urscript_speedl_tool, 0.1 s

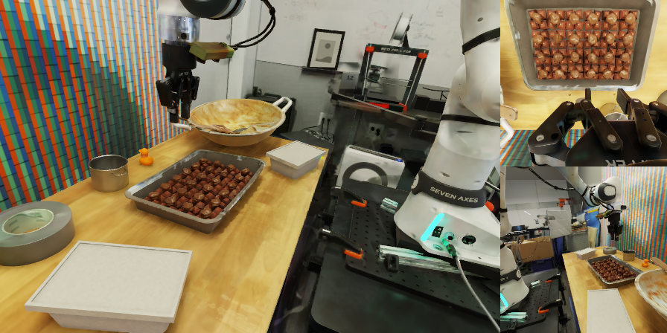R -152 203 662, 0 100 0, -36 0 -93, 40. Camera 417, 5 44 90, 99 -11 0

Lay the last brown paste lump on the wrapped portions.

halt
